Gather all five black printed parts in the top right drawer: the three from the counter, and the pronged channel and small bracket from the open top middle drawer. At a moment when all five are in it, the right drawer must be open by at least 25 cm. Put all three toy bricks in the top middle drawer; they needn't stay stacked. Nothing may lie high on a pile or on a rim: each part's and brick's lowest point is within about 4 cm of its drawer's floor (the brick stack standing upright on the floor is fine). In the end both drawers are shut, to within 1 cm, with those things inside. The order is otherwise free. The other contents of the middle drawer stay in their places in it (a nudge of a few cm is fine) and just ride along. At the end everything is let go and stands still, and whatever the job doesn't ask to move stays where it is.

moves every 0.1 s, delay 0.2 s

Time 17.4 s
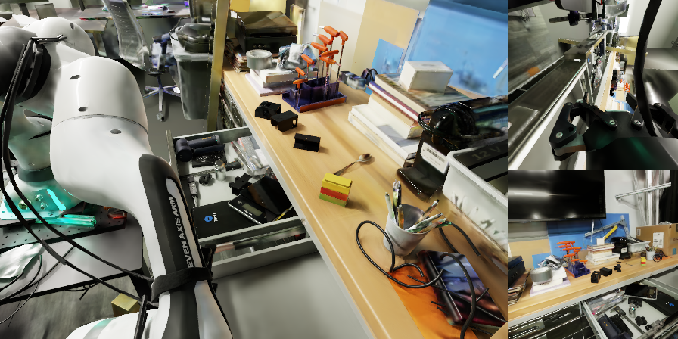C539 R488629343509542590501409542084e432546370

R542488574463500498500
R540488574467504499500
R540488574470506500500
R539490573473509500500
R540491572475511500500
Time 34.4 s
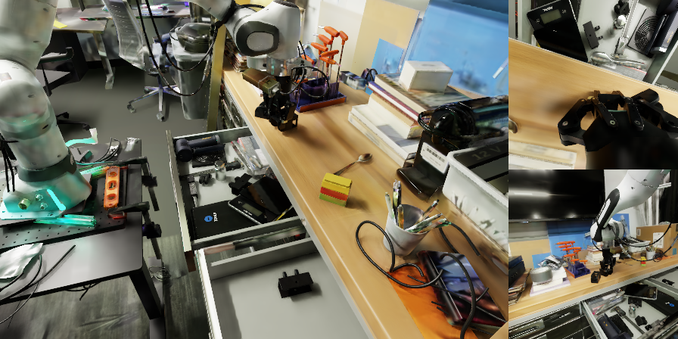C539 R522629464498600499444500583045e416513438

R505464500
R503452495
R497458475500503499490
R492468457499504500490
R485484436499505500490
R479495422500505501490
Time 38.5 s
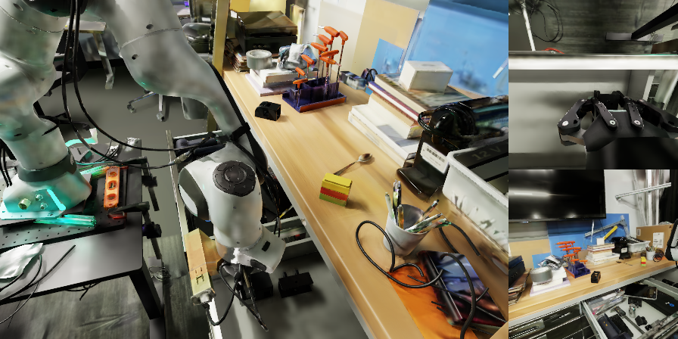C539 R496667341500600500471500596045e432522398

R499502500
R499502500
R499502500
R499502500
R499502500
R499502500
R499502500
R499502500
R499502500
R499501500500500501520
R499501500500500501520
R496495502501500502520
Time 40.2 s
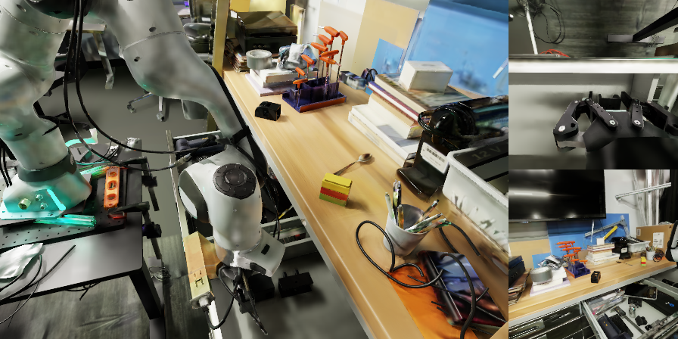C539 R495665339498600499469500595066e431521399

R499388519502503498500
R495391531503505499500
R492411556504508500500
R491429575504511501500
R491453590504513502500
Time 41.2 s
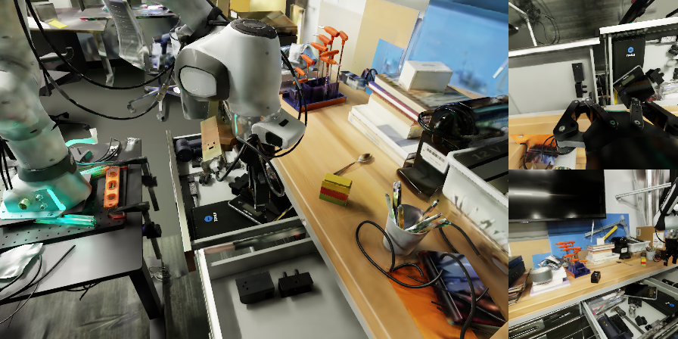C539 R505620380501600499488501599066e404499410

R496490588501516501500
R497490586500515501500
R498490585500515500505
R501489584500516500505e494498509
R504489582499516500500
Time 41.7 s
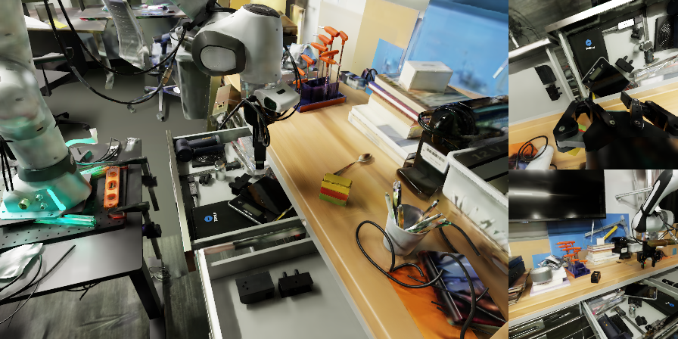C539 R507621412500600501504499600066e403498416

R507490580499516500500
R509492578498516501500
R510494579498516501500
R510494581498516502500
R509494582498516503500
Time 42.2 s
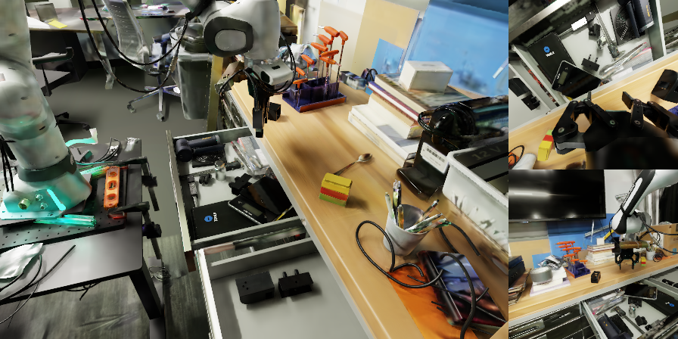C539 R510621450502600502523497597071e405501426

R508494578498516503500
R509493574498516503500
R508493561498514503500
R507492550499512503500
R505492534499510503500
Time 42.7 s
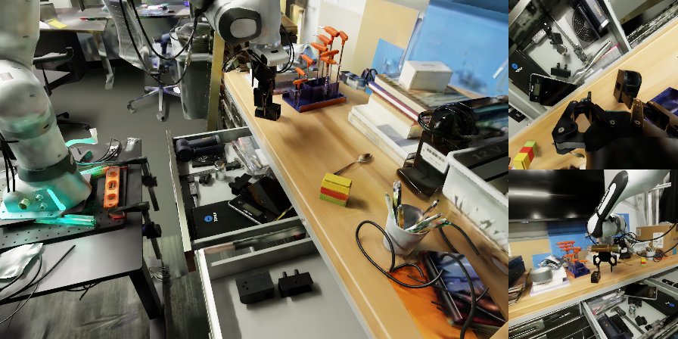C539 R513622480503600501537498593071e409507437

R503491524499508503500
R500489512499506503500
R498488504499505503500
R495488500499504504500
R494488498499504504500
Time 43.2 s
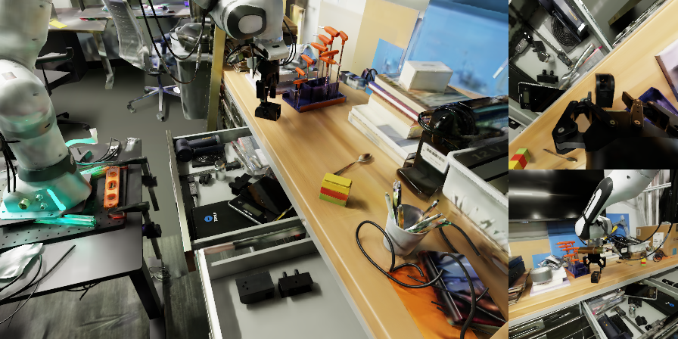C539 R516622489503600501542498591071e412512442

R494488497499504503500
R494488497499504503500
R495489496499503502500
R495491496e500495491
R496494495
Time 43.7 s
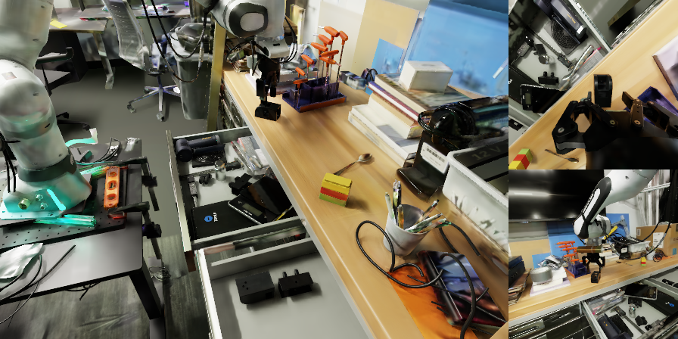C539 R515621489501600500544499590071e412512442

R497496496
R497498497
R497500499
R497501500
R497502499
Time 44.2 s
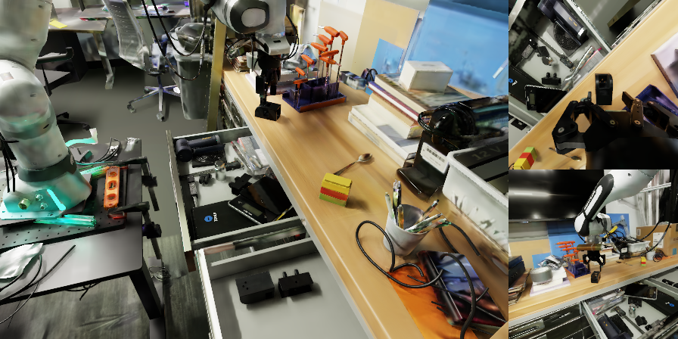C539 R515619488500600500545500589071e413511441

R498501499
hold
hold
hold
hold
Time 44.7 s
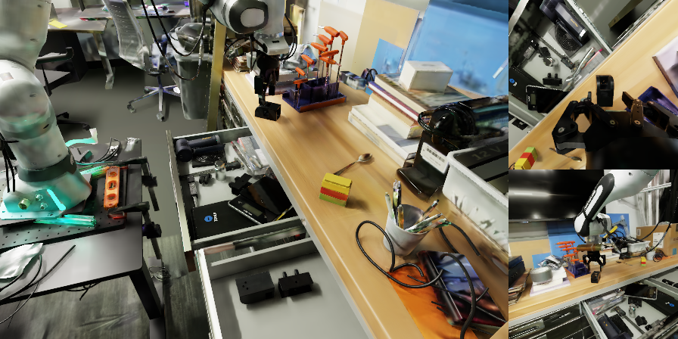C539 R514619488500600499545501589071e412511441

R502501501
R502501501
R502501501
R502501501
R502501501
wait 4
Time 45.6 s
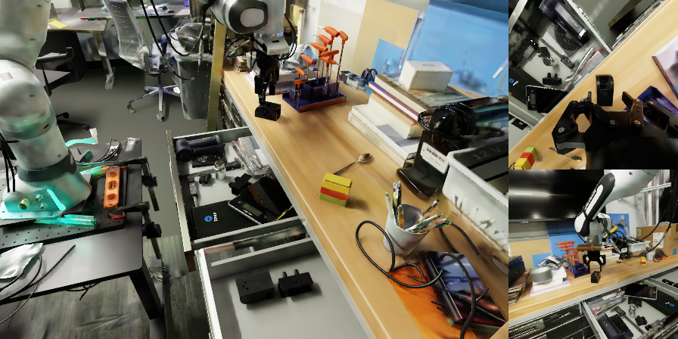C539 R514619488500600500545500589071e412511440

R506507501501499501500
R511512502
R511520502
R511526504
R509527506
R508525507
R507521507501498500460
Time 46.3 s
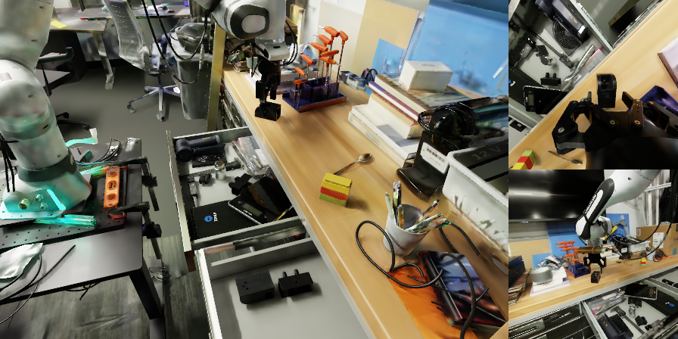C539 R515625487500600499546501589071e414513441

R507517506502498500460
R505511505502498501460
R504506504502498501460
R503502504502498501460
R502501504502498501460
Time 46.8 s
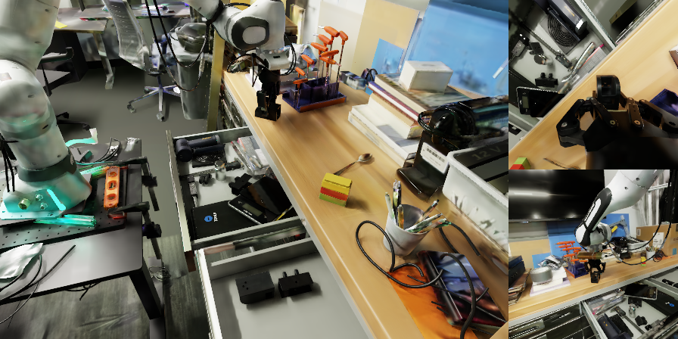C539 R516631488501600498545501589045e416515443

R501499503502498501460
R500498503502498501460
R500495503
R500491503
R500492503
R499492502
R499494502
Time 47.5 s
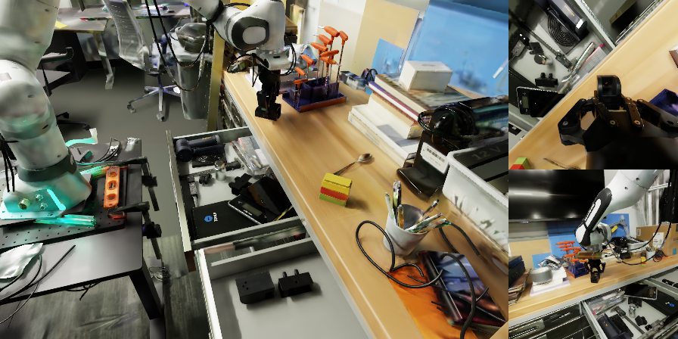C539 R516630488501600499545501589044e416515443

R498495502
R498496502
R498496502
R498497502
R498497501
R498498499
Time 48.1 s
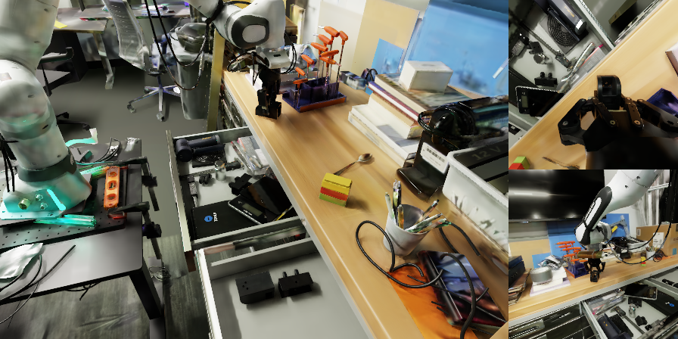C539 R516629488501600500544500590044e416515442

R499499498
hold
hold
hold
hold
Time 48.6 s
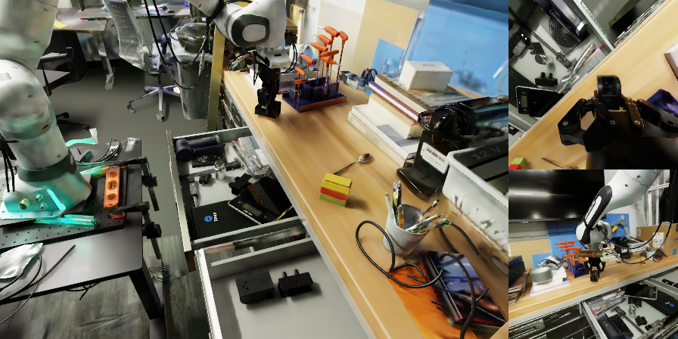C539 R516628488500600500544500590044e415515442

R500488501
R500477501
R500459500
R500446498
R501451479500498499490
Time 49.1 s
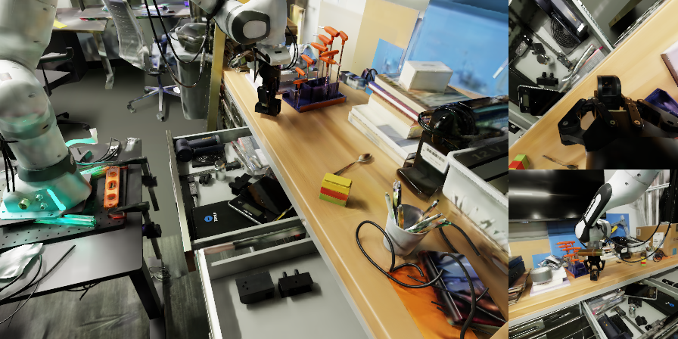C539 R516621489499600501544500590044e414512440

R502463461499496499490
R503481436498492499490
R503496417498490499490
R502503406498488500490
R501504404499487499490
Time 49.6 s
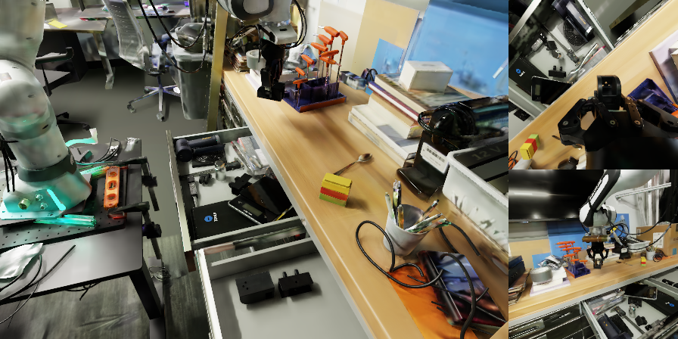C539 R518609475499600501538499592044e411507434

R502503406499487498490
R502502409499486497490
R503502411499486496490
R504502411499486496490
R505502410499486496490
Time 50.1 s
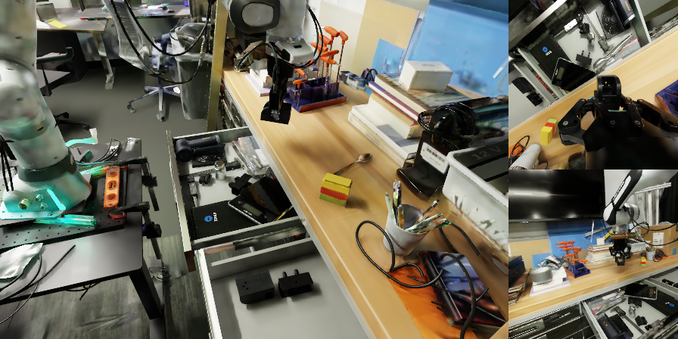C539 R520610439496600501523500597044e410503423

R506502410499486496490
R507502411499487496490
R508502412499487496490
R509503413500487496490
R511503413500487496490
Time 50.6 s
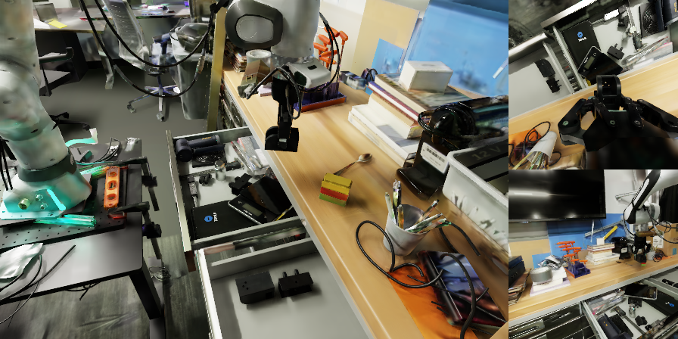C539 R521609400497600501505499600044e411502414

R514504412500487496490
R517505410499487497490
R518506410498487498490
R518507409498487499490e531525469
R518513410498487500490e534531465
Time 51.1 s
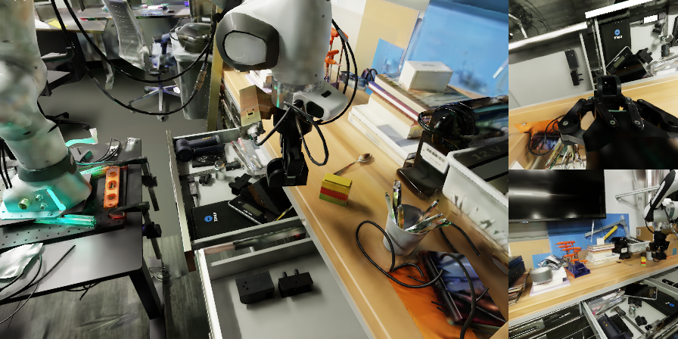C539 R522609369500600502490498599044e414505405

R518519410499487500490
R518538419499488500490
R518555427500489500490
R517575448500492500490
R518588464499494500490
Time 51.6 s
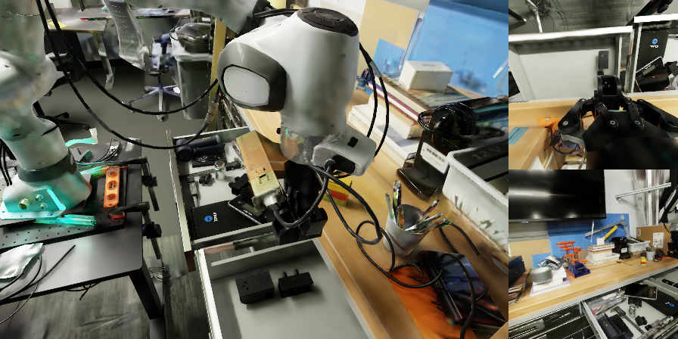C539 R523615337500600501475499597044e424514395

R521594477497497497490
R523594485496498496490
R520585489497499496490
R517577491498500496490
R514562490498500496490
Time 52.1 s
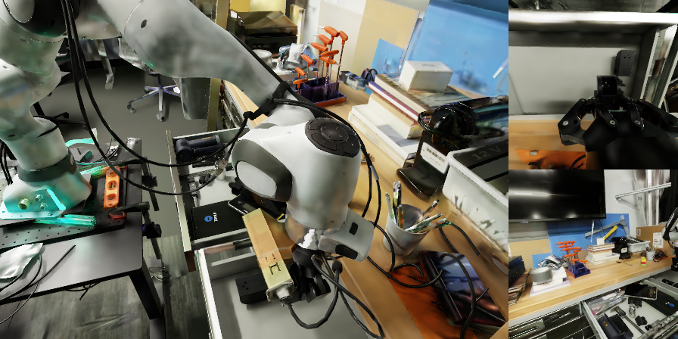C539 R526647330498600501470499595044e435530388

R512551490498500496490
R508539492499500497490
R504533495501501498490
R504523495
R506515495
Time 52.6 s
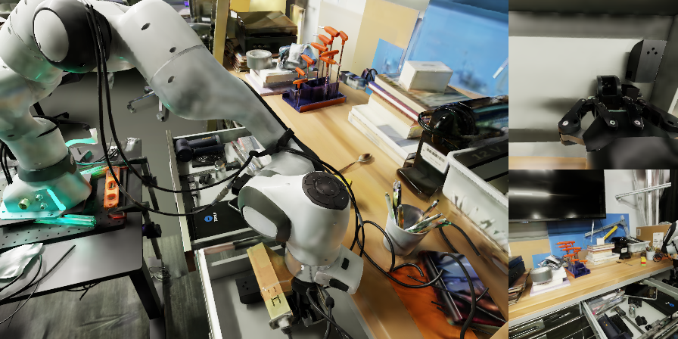C539 R526665330497600500470499595044e440541386

R507510494499500497490
R507507495499500497490
R506507495499500497490
R505508495499500497490
R504508495
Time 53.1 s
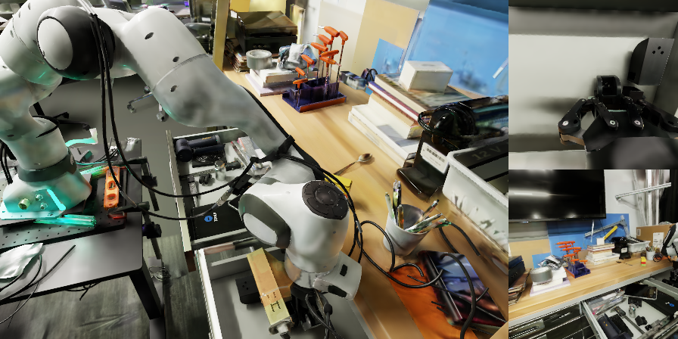C539 R526667329498600501470498595044e441543385

R503506496
R502503497
R501500499
hold
hold
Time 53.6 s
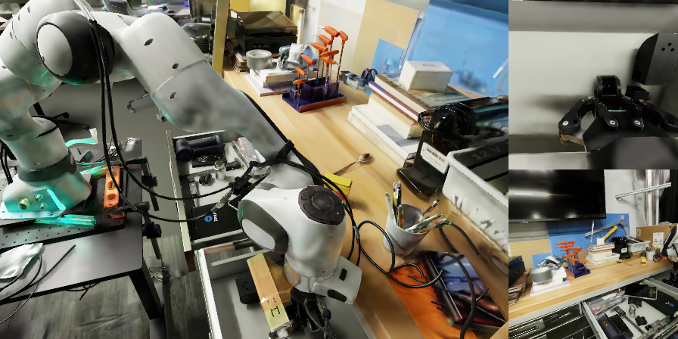C539 R528669328500600501470499595044e441544384

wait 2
R499500500500500501520
R499499500500500501520
R496494501501500502520
R492488503501500503514
R489472505502501504506
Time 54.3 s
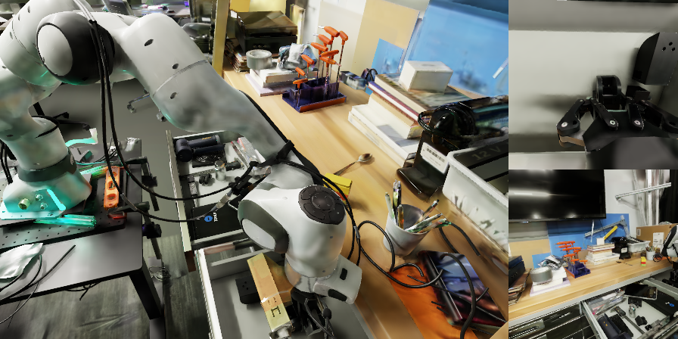C539 R528669328500600500470500595062e440543384

R486455507503501504500
R482447517503504504500
R478446527503506504500
R473457549501512502500
R471467567499516501500
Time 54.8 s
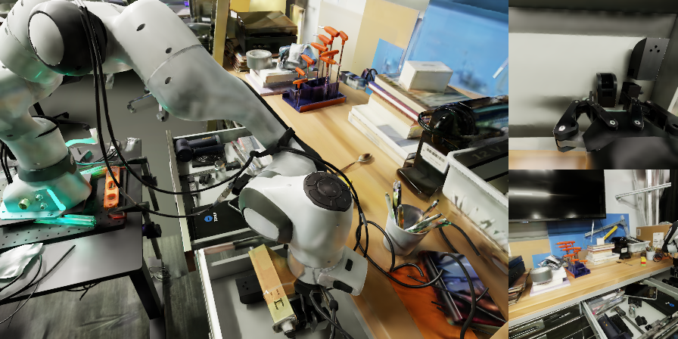C539 R528658329500600502470498595064e438537387

R464479582498520500500
R458486589498521500500
R451490590499522501500
R447490588500523501500
R447490585501524500500
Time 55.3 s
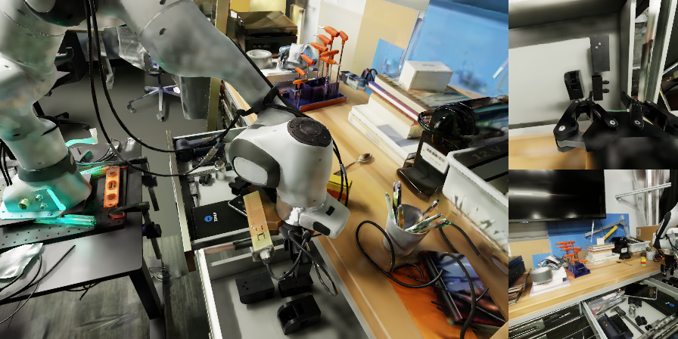C539 R521652360500600500490500600064e431521401

R447489584501524500500
R448489584501524500500
R449489583501524500500
R451489583500524500505e458468521
R452489581500524500505e459471518
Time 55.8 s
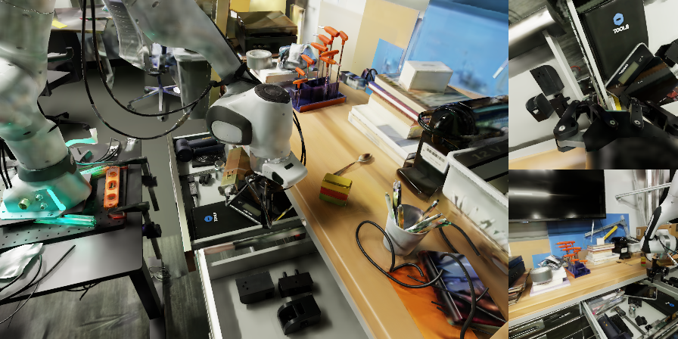C539 R509652390499600500513500599064e422511414

R453489580500523499500
R454490580501523499500
R456492575501522499500
R458495570501521500500
R466506551501518500500
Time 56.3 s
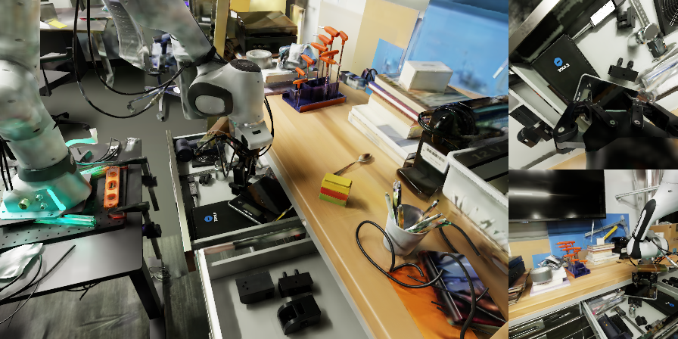C539 R496651423500600500537500593069e413505423

R474516535501515500500
R482520515500511500500
R489521503500508500500
R493515498500507500500
R495509497501506500500
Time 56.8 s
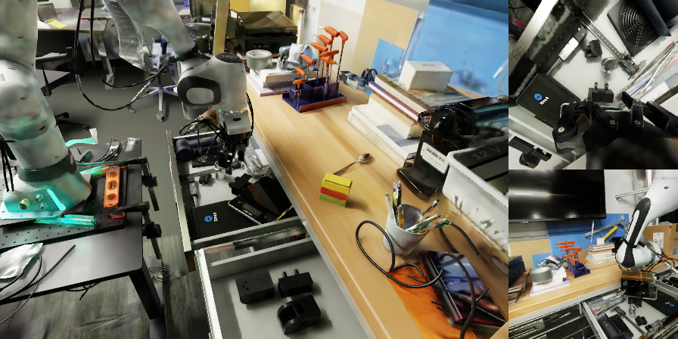C539 R488656439500600500548500588069e410505429

R496503498501505501500
R497500499501505501500
R497499499501505501500
R497499499501505501500
R497499499501504501500
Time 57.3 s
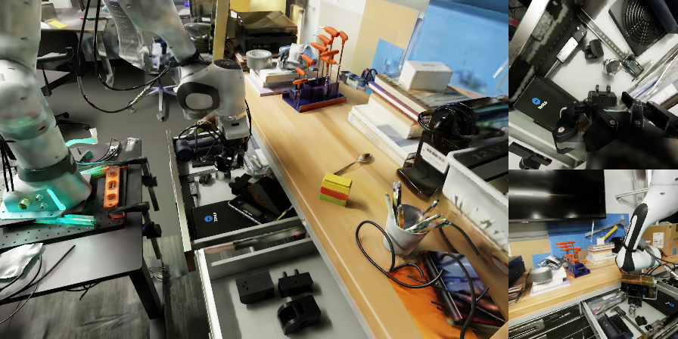C539 R487658438500600500550500587069e412506430

R497499499501503501500
R497499499
R497499499
R497499499
R497499499
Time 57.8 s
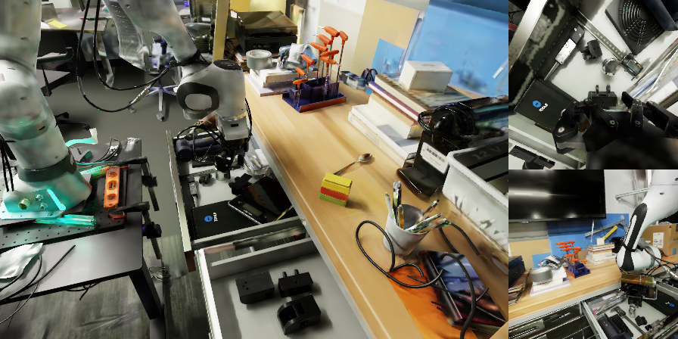C539 R487658438500600500553500585069e412506430

R497499500
R497498500
R498498500
R499498500
R499498500
R500498500
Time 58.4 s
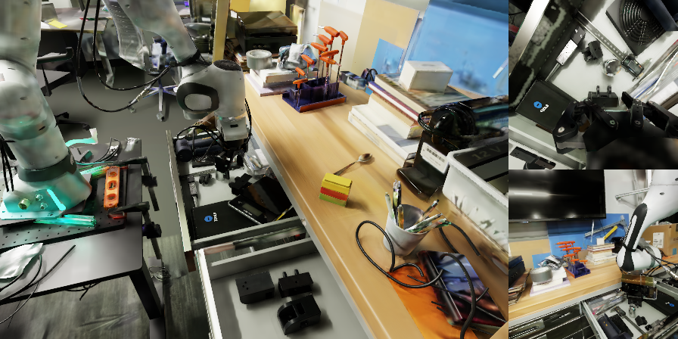C539 R486658438499600500553500585069e412506430

hold
hold
hold
hold
hold
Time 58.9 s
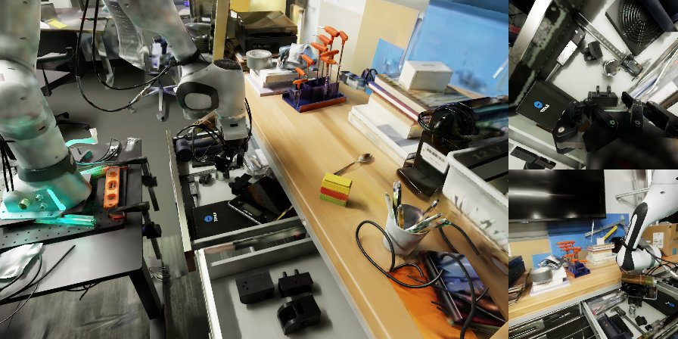C539 R486658438499600501553500585069e412506430

R501508500
R501516500
R502524501
R503531501
R506532501
R510532500499498498500
R512528501499498497460
R512525501499498497460
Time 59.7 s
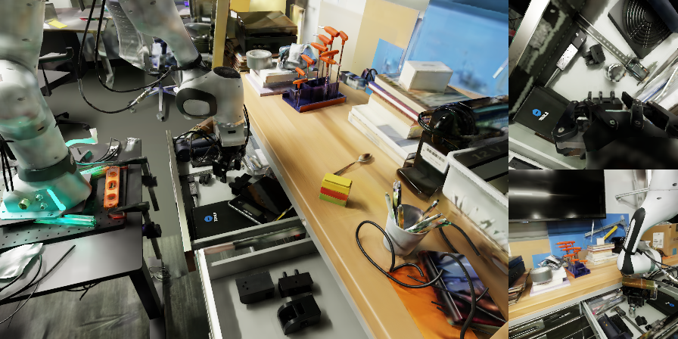C539 R484665438497600501554501584068e415509431

R511519501499498497460
R511514501499498497460
R510510501500498497460
R509507501500498497460
R508506501500498497461
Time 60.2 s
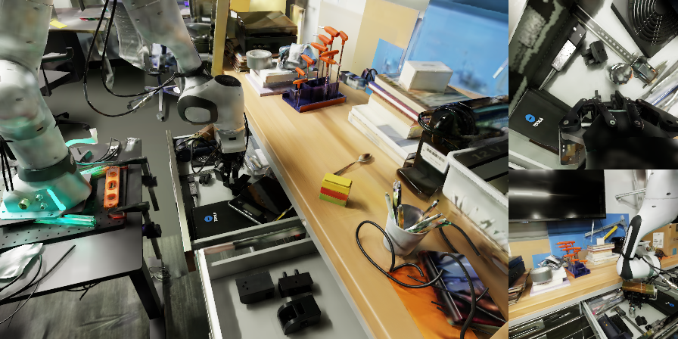C539 R484668438497600500554501584040e417511432

R507504501500498497461
R504504499500498497461
R502503497500498497490
R499503496500498497490
R497503495500498497490
R497503496500498497490
R499503497500498497490
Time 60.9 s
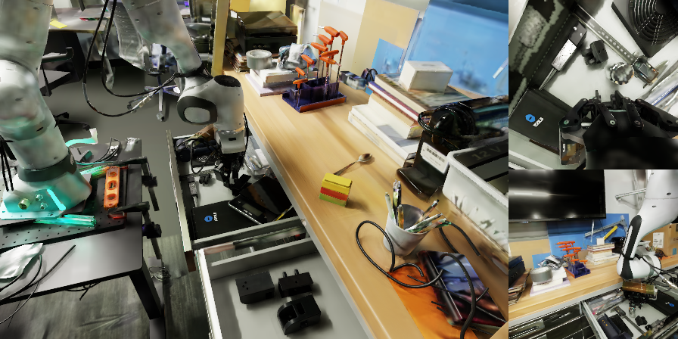C539 R484668437497600500554501584040e417511432

R500502499500498498490
R501502500500498498490
R501502500500498498490
R501502500500498498490
R502502500
R502502500
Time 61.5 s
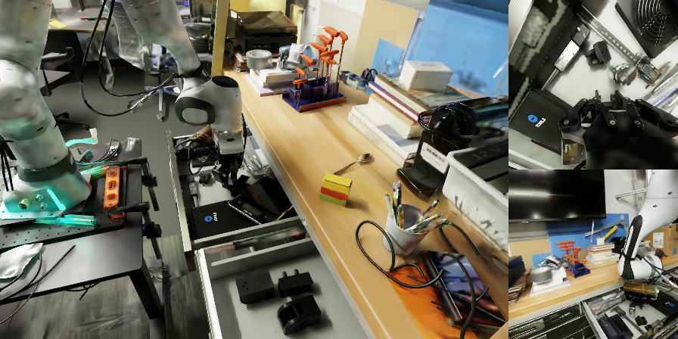C539 R483668436498600500553501585040e417511432

R502502500
R501502500
R501502500
R500502499
R500502499
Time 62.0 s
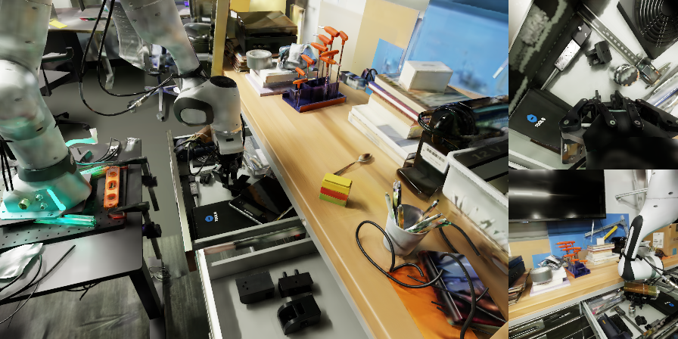C539 R483668436500600501552500585040e417510431

R495493499499500501490
R490484498499500503490
R488463497499500504490
R486442497499500505490
R491431490500499503490
R495429482501497502490
R501445460501493500490
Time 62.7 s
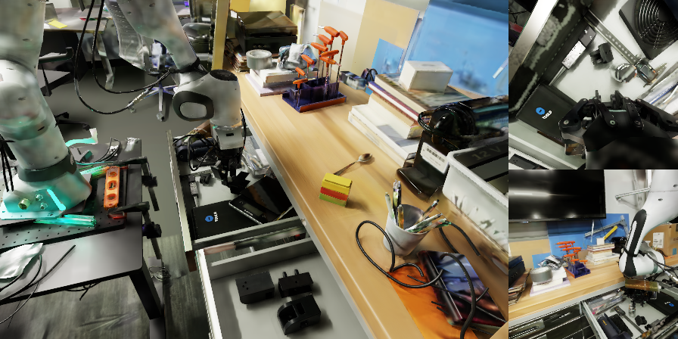C539 R483659435498600499550502586040e412506429

R507462441501489499490
R508478425500485500490
R508489416499483501490
R507493414499482502490
R508494416499481502490
